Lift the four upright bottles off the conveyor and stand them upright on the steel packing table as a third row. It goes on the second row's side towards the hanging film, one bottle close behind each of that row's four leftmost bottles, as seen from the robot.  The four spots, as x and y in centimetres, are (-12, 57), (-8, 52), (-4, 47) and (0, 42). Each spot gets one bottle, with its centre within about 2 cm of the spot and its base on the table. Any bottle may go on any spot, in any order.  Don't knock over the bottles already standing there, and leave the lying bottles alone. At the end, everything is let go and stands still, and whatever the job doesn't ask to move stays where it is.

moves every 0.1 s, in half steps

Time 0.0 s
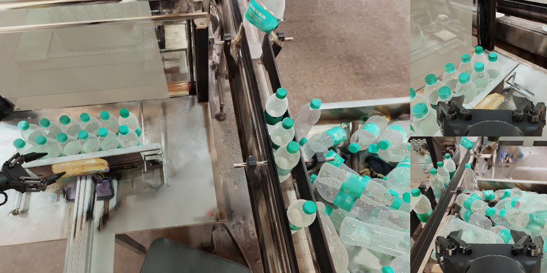C562 R630648249482559579598500522090e577630133 L392683324553559561576500435090e348652192

L503498503e497500505
L511492515501502497500e490498516
L524484530505506496500e481498533
L535478545506508494500e474496550
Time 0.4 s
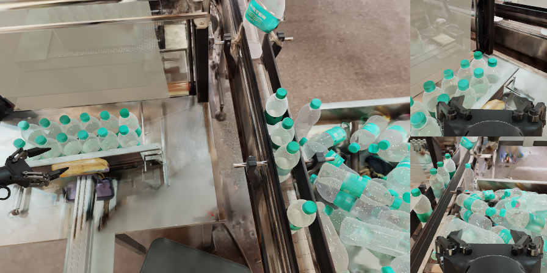C562 R630648249482559579598500522090e577630133 L394682327554557561575500434090e347652195

L550470558508510491500e469494567
L561462569508510491500e465490582
L574456575510512491500e464484597
L588452579509514489500e466480611
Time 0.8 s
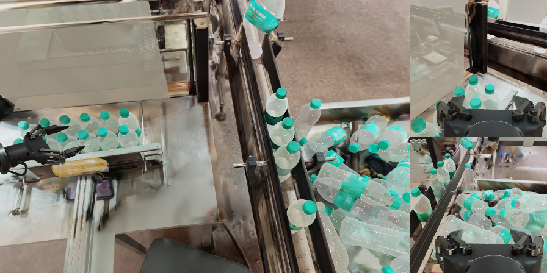C562 R630648249482559579598500522090e577630133 L409672343564548560569499427090e339649215

L599450582507514489500e472474624
L612448582505514490500e480468636
L624446580505512488500e491460643
L635446577503512489500e505454647
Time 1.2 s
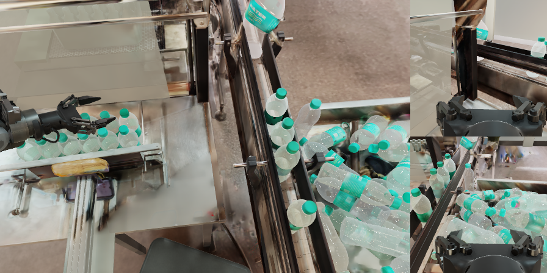C562 R630648249482559579598500522090e577630133 L433661359573540555562496422090e336641242

L643450568500512492500e518446651
L650452562498510494500e533438651
L655460554497510497500e550436646
L660466542496508499500e565428639
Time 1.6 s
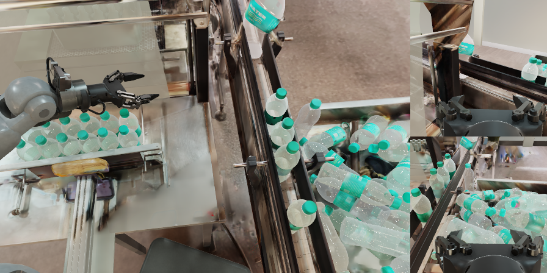C562 R630648249482559579598500522090e577630133 L461652370578538550556492418090e342631269

L659474534495506504500e578422628
L658482522495504506500e589424617
L653490513496502508500e600424603
L645500502495502510500e607426588
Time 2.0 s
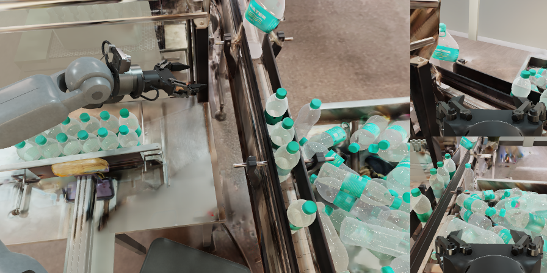C562 R630648249482559579598500522090e577630133 L497648374578543546554490417090e363614295

L639504496495500512500e611428574
L627510491498498513500e613432559
L615514485500498513500e611438545
L599520481500496513500e604446532
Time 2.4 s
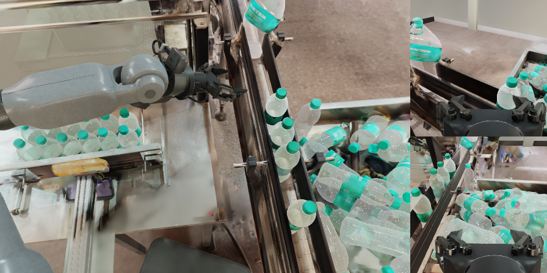C562 R630648249482559579598500522090e577630133 L523651372573550546556493418090e385601307

L586520481500496515500e598452524
L573520479500496515500e588460514
L560516483501496510500e576466508
L544516486502496508500e560474504
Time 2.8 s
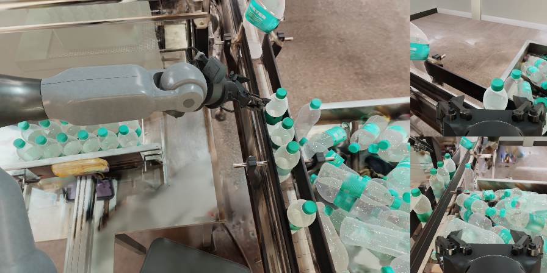C562 R630648249482559579598500522090e577630133 L537655367568556547559498419090e402593310

L529512491502498508500e542482501
L517506495e525490500
L505502503e510494499
L499502504
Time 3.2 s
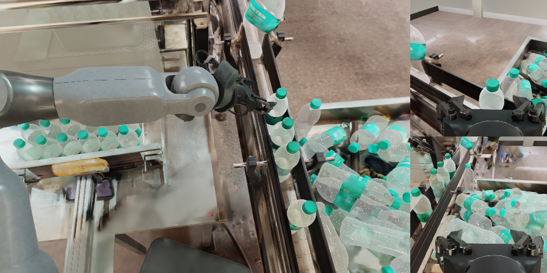C562 R630648249482559579598500522090e577630133 L540656366566558548559500419090e407591310

hold
hold
hold
hold
L513508502500500500469
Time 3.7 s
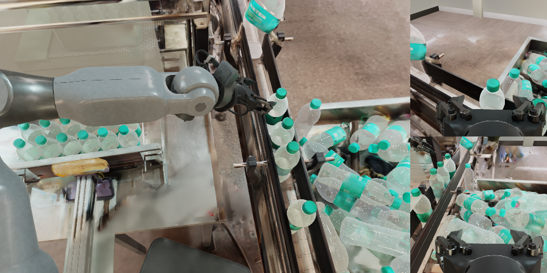C562 R630648249482559579598500522090e577630133 L541656366566558548559500419086e408591311

L524516503500500500469
L536528508498502501472
L543532516500502500489
L543530524500500500492
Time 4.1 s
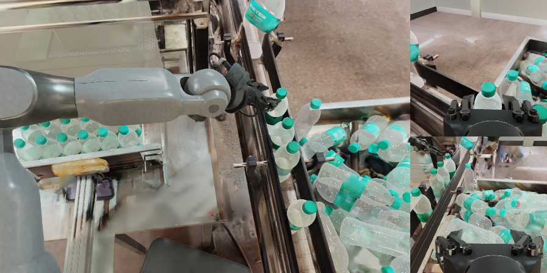C562 R630648249482559579598500522090e577630133 L549661368567558547558500419054e415593313

L539528525
L531522526500500500495
L524518522
L513512515500498500460
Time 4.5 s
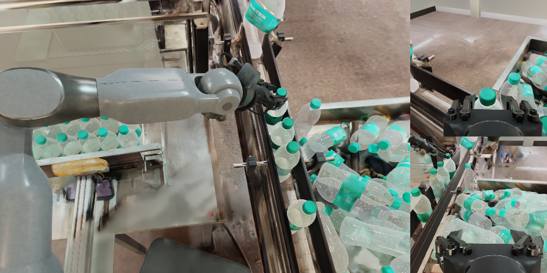C562 R630648249482559579598500522090e577630133 L555664372567558547558500419044e422596314

L507506508500498500460
L501504504500500500462
L500504500500500500471
L500486500500500500471
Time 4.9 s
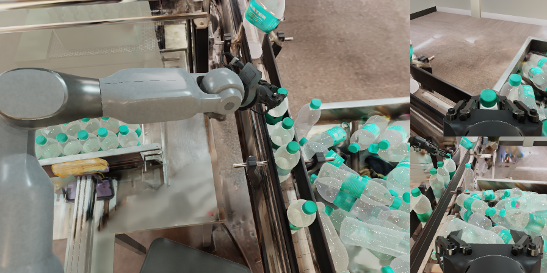C562 R630648249482559579598500522090e577630133 L555664373567558548558500419030e423596314

L498468501498500501471
L501428502
L506392505
L510358505505500494490
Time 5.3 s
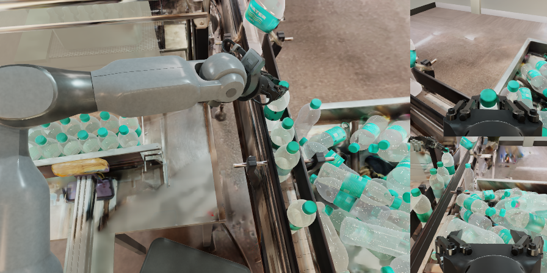C562 R630648249482559579598500522090e577630133 L554653372565560546558499419030e422591312

L508352504
L506362505
L506374506505498494490
L504408505e509456470
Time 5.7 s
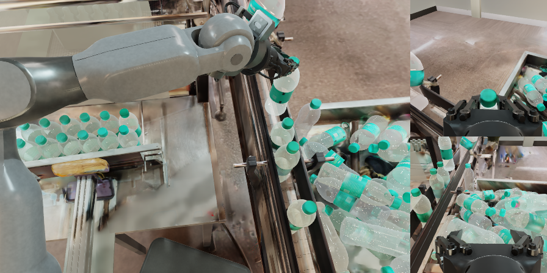C562 R630648249482559579598500522090e577630133 L555631372566559547558499419030e422583307

L505428503e511458469
L500460506
L498478507
L499490504
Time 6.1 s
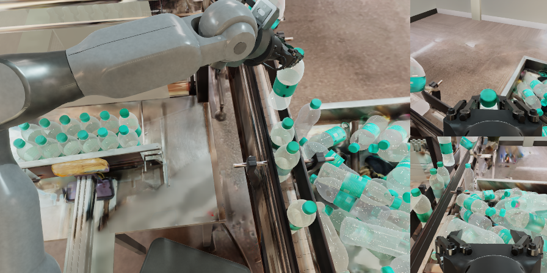C562 R630648249482559579598500522090e577630133 L555625372566558547558500419030e424579304

L501488502
L501488502
L501488502
L501488502
L501490502
L501492502
L501496502
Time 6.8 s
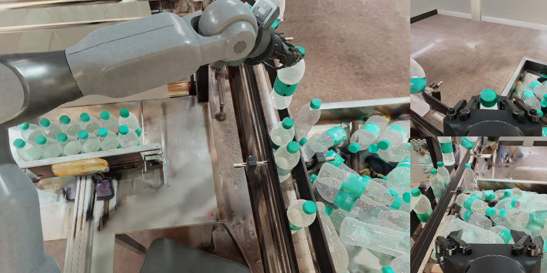C562 R630648249482559579598500522090e577630133 L555624373566558547558500419030e423578304

hold
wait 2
L480500504500498500490
L462504506500496500490
L429508508501490502490
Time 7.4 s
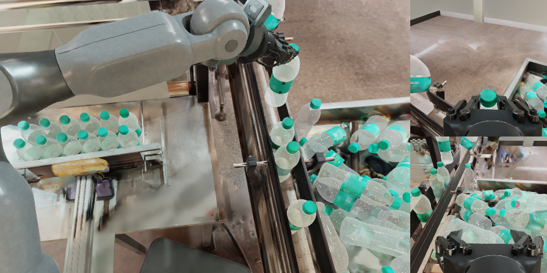C562 R630648249482559579598500522090e577630133 L550623374565557550561500421030e418578303

L410516507499488503490e437476474
L387520508499486503490e422472464
L373522511501484502490
L368524512499482503490
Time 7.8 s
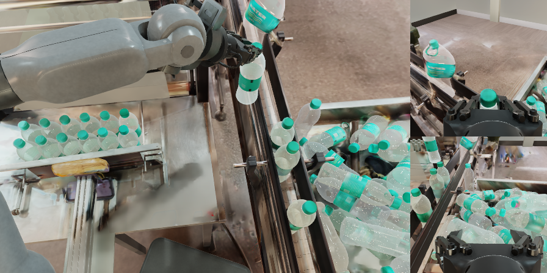C562 R630648249482559579598500522090e577630133 L527625377559557557570500428030e402574297

L373526509499484503490
L374522506499484503490e419494456
L371522509498482501490e424494451
L371520509499482503490
